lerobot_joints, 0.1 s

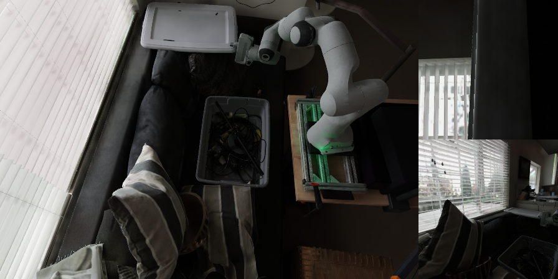R joints -69 68 8 -86 123 108 -26, 459 -584 365, 97 -24 5, 6 2 -100, 15. Camera 502 634 1547, 4 -45 -89, -100 -7 -1
{"j1.pos": -69.3, "j2.pos": 68.4, "j3.pos": 7.8, "j4.pos": -85.5, "j5.pos": 123.4, "j6.pos": 108.2, "j7.pos": -25.5, "grip.pos": 19}

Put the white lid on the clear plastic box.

{"j1.pos": -69.8, "j2.pos": 67.4, "j3.pos": 8.1, "j4.pos": -86.7, "j5.pos": 123.6, "j6.pos": 106.7, "j7.pos": -25.8, "grip.pos": 0}
